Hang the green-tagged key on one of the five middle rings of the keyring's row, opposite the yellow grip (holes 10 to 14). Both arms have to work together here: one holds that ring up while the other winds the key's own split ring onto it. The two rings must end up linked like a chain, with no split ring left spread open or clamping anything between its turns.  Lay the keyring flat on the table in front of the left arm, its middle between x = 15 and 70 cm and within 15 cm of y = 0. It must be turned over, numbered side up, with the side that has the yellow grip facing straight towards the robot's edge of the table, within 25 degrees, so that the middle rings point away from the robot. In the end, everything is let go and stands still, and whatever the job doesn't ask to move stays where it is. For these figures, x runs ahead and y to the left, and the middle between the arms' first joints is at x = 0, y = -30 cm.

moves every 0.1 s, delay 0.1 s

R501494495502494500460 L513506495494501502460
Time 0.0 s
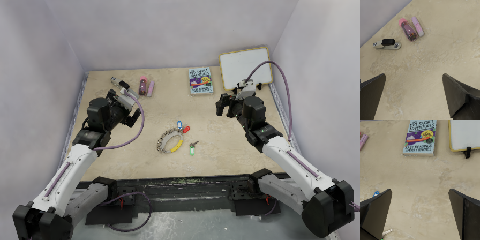C559 R552668372480529594598512517087 L441666367531535588582537456087

R502488490504488499460 L526512490489502505460
R502486488505486499460 L530514488487502506460
R502482486507483499467 L532510488486500506476
R497483484507480498472 L528507489486497506480
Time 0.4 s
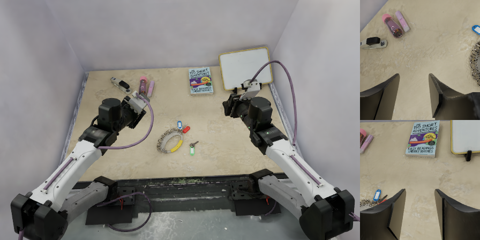C559 R554664370472524593596513526031 L451673363535549580576536445033

R496488485506480497486 L524504491487496505491
R495487483506479497500 L527507489486496505500
R494486482506477497500 L527509488484495506500
R494487483506479497500 L525507489486496505500
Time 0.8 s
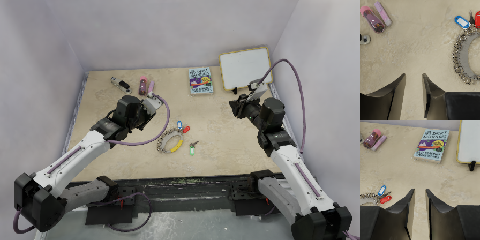C559 R555660368458519589591510540016 L461677359531563571573533439025

R493484482507478498500 L530508487485497506500
R492480480508476498500 L529510486485496506500
R493479482508478498500 L527508488486496505500
R494475481509477498500 L530509486485497506500
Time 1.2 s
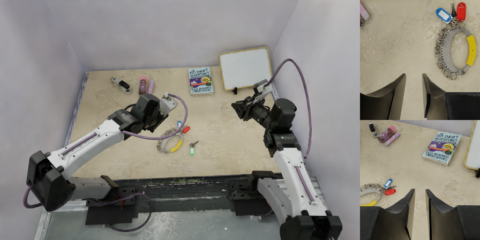C559 R557658365445516582584509554016 L472682355528575560569527433025

R492470480511475498500 L529511485484497506500
R493470481511477498500 L527508487486497506500
R493475485509483498500 L531510484485498506500
R490484489506487498500 L530512482483498507500
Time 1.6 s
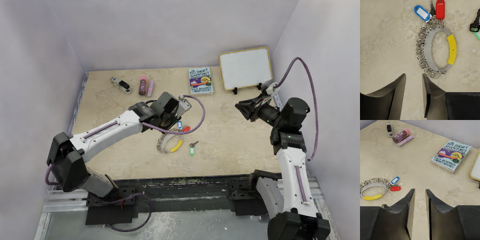C559 R557652361433510573574504568016 L481687351522585547567522429025

R492488493504492498500 L529509483484498506500
R495490496503495499500 L532511481483499506500
R497490498502497499500 L532513478481500507500
R498490499502497499500 L529510479483500506500
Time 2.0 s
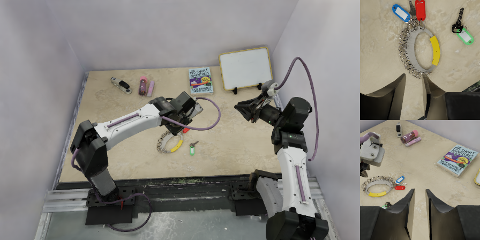C559 R555651360428509569570502572016 L492691348517592535565516426025

R499491499502498499500 L531513479481500507500
R499495500 L529515477480500508500
L526512480482500507500
L525518483484500506500
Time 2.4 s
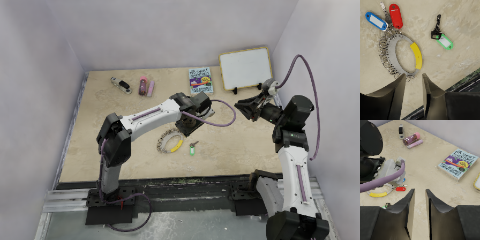C559 R554648360427508568568500573016 L504696346512597520563508423025

L520521485487499506500
L521519490490499504500
L518519495493499503500
L514516497494499502500
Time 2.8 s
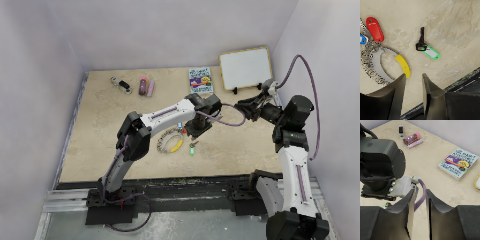C559 R554648360427508568568501573016 L510704345508599511563503422025

L511512499496499501500
L509508500497498500500
L508506500
L508505500
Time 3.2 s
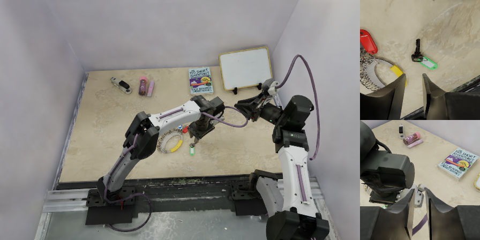C559 R554649360427509568568501573016 L513709345507599509563503422025

L509504501
L508505501
L508505501
L508504501
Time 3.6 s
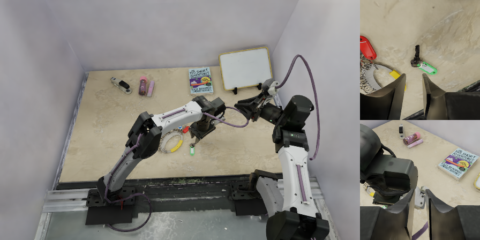C559 R554648360427508568568501573016 L514711346506599508563502422025

L507502500
L506499500
L505498499
L505497499
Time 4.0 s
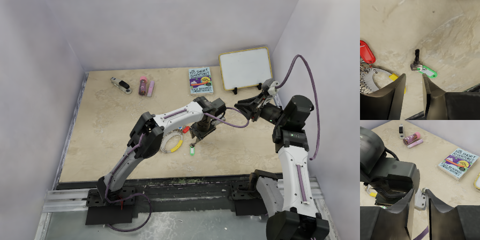C559 R554648360427508568568501573016 L515712347506599508563503422025

L505497499
L505497499
L503498499
L500500498
L498501497
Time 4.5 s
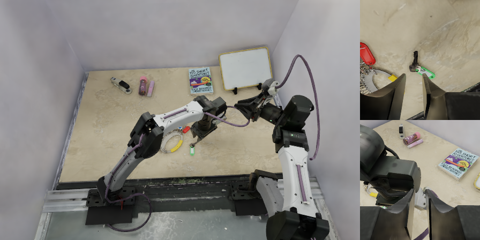C559 R554648360427508568568501573016 L516712347508599508564501423025

L498501498
L498500498
L498500499
hold
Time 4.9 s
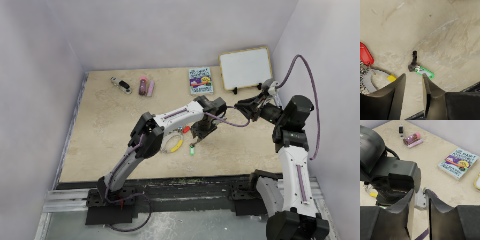C559 R554648360427508568568501573016 L516712346508599507564501423025

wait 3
L500506501500502500500
L501512501
L501516501500503500500
L501516501500503500500
L500518501500504500500
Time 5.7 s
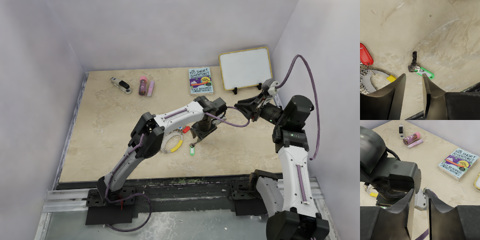C559 R554648360427508568568501573016 L516713347508599507564501423025

L500517501500504500500
L500518501500504500500
L500518501500504500500
L500519501500504500500
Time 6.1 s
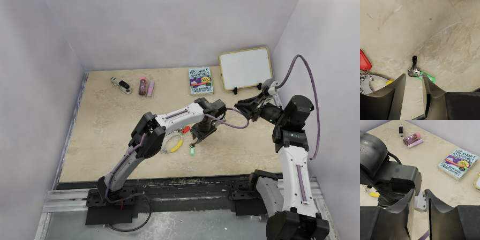C559 R554648360427508568568501573016 L516716347508599507563501422025

L500517501500504500500
L500514501500503500500
L500511501500503500500
L499509500
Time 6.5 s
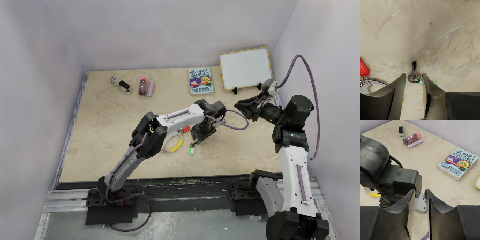C559 R554648360427508568568501573016 L517718347508599507562501422025

L499508500
L499509500
L499507500
L499505500
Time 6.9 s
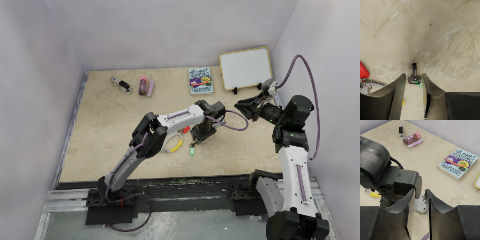C559 R554648360427508568568501573016 L516720347508599507561501421025

L499502500
hold
hold
hold
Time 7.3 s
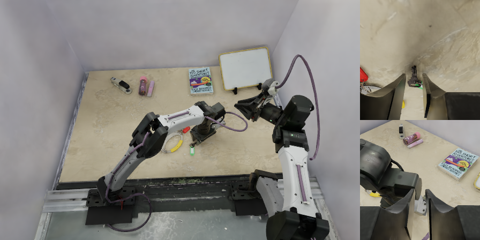C559 R554648360427508568568501573016 L516721347508600506560501420025

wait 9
L500500500
L500502500
L500504500
L500506500
L502506501
L502506501
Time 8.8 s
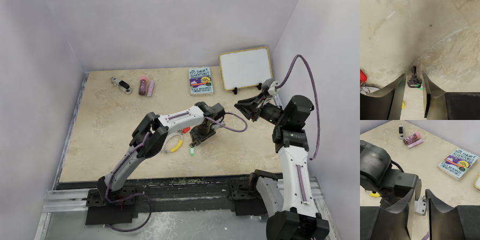C559 R554648360427508568568500573016 L516722346507600506560501420025

L503507502
L503509502
L500500500500500500500
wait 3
L500502500500500500490
L500503500501500499490
L500503500501500499487
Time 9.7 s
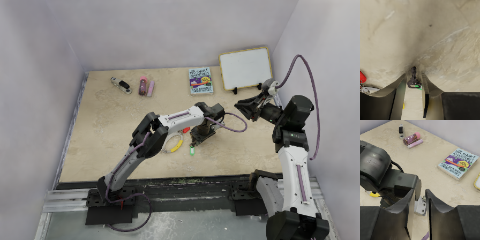C559 R554648360427508568568500573016 L516722346507600505560500420015

L499503501501500500494
L499503502
L498503503
L498503503
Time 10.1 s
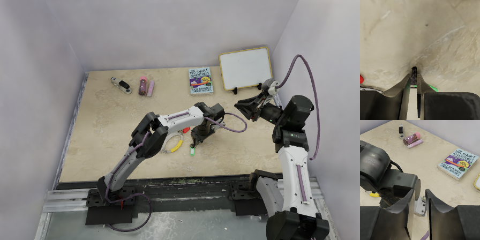C559 R554648360427508568568500573016 L516722345509600505560499420009

L499503503
L499503503502500501491
L499503502502500501491
L499503503502500501493
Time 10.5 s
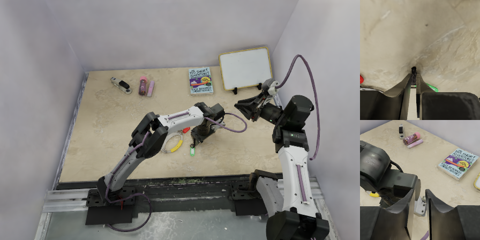C559 R554648360427508568568500573016 L516722345509600505560499420007

L499503503502500501494
L498503503502500501494
L498503503
L498503503
L498503503
L498503503
L498503503
L498503503
L498503503
L499503503
L498503503
L498503503
R498500499500498500500 L498498503
R496500498500496500500 L498494503
R495500498500495500500 L496485502503500499494
R493500497501493500500 L494477500503501498494
R492499496501492500500 L490466498506504492494
R490498495502491500500 L489455495509506486494
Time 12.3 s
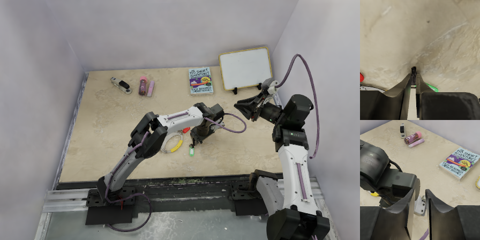C559 R554649360425509566566502575016 L513722345507600505559500419007

R490498494502491500500 L491442495511508480494
R489497494502490500500 L499433499514509475494
R489497493502490500500 L505434502514510472494
R488497493502490500500 L504442501513510473494
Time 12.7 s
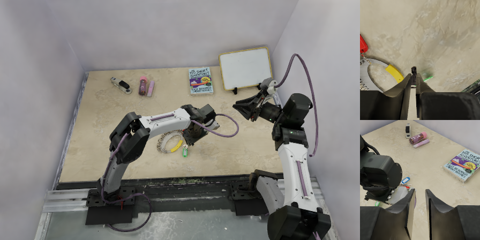C559 R552649360422508562562502578016 L507709341521597515553501415007

R488498493502490500500 L503451500509511472494
R488497493502489500500 L504455500506512471494
R489497494502490500500 L506455500505513469494
R490498494502490500500 L509453499504514468494
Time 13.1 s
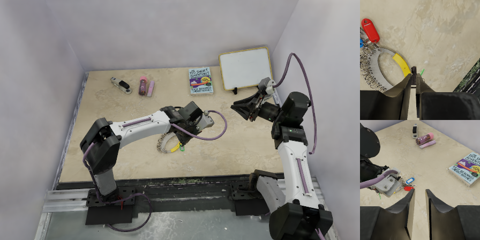C559 R549649359418508556557502582016 L502700340541589519547497412007

R489498493502490500500 L511452497505516467494
R489498492503490500500 L511452495505517466494
R482501488502486500500 L510452494505517466494
R475505484502482500500 L510451494505517466494
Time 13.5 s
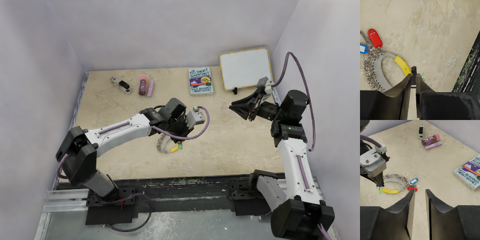C559 R547649358414507551551502586016 L500692339562576516537490408007

R469509481502479501500 L510449493505517466494
R468512480502479501500 L509448492506518466494
R469514479501479501500 L508447491506518466494
R470520478499479501500 L507446490506519466494
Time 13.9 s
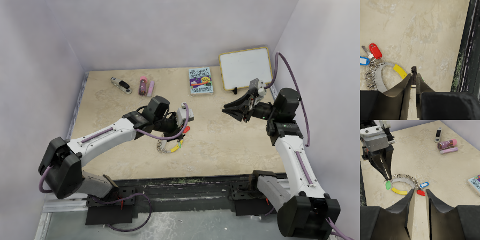C559 R537650355406506534534500594016 L500684338581558512525484405007

R470521478499479501500 L505446489507519466494
R470522477499480501500 L504446488507519466494
R471522477499480501500 L502446486508519466494
R471520477499480501500 L501444486508520466494
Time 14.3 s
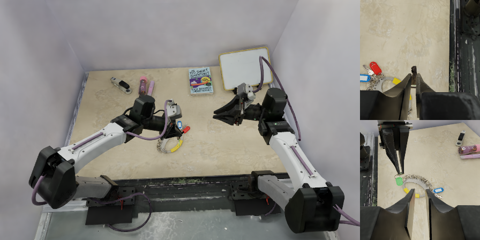C559 R527654350401505515515500599016 L499676338594535505512483402007

R481516483499485501500 L502451487507517474494
R483516483499486501500 L500452487507516476494
R485515484499487501500 L499455486506515478494
R483516482498486501500 L496460486505514479494
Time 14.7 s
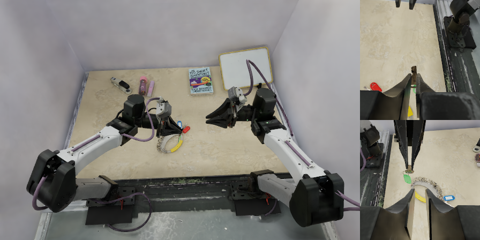C559 R520656347400504503502499600016 L499668336599514497499486401007

R487515484498489501500 L497466488505511484494
R490514486498491500500 L498468489506511486494
R492513486497492500500 L498472490505510488494
R491513486496491500500 L496477491504509489494
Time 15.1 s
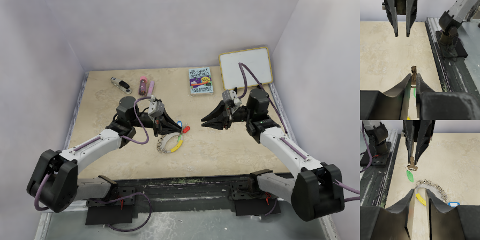C559 R516658345400504494494498600016 L499661335600501491491490401007

R492513487497491500500 L496481493503508490494
R492512487497492500500 L496483494502508491494
R492511486497492500500 L496482494503507491494
R493510487498493500500 L496484494503506492494
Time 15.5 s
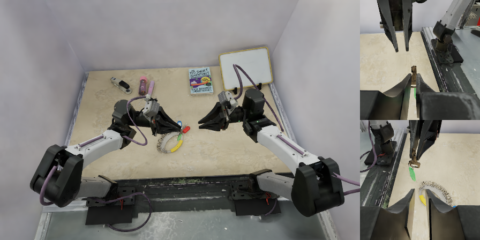C559 R513659343401504489489499599016 L498658334599493486485492401007

R496510489497494500500 L496486494503505495494
R499510490496495500500 L497489495503504497494
R500509491496496500500 L497492497502503499494
R501509490496497499500 L498495498
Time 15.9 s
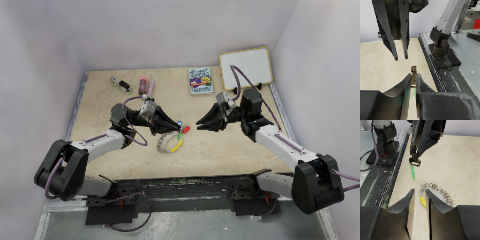C559 R512659343401503486486496599016 L498655333598489483483495402007

R501510490495497499500 L498496499
R501511490494497499500 L499496499
R501510491495497499500 L500497500
R500507493496498499500 L500497501
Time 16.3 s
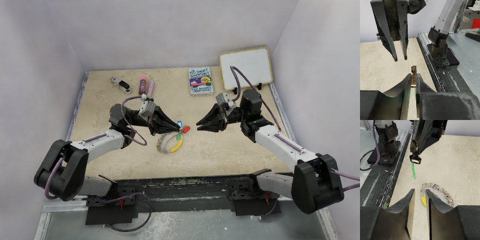C559 R512661341401503485485499599016 L497655332598489482481494402007

R500502496 L501497501
R500501498 L501496502
L501496502
L501497502
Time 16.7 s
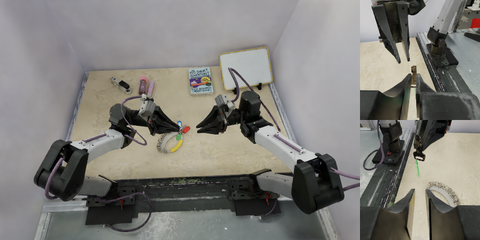C559 R512662340401503483483502599016 L497655332598489481481495402007

hold
hold
hold
hold
hold
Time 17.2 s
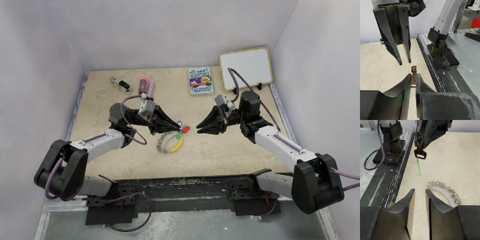C559 R512663340401503483483502599016 L497654332598489481481496402007

hold
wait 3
R492500500504495502493
R484500498508489504493
R477501498511485506495
